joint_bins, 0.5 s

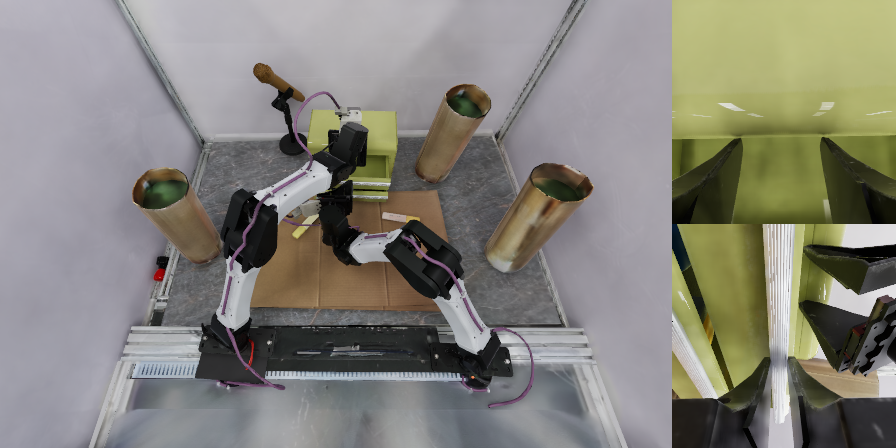R joints 53 132 77 51 51 -88, 442 37 130, 100 4 -6, 6 1 100, 13. L joints -34 125 107 -13 -29 -17, 541 40 164, 89 0 -46, 0 -100 0, 56. Camera -98 6 853, 49 7 -87, 8 -100 -3

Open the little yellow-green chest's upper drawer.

128 127 127 128 127 128 0 127 129 130 126 126 126 169
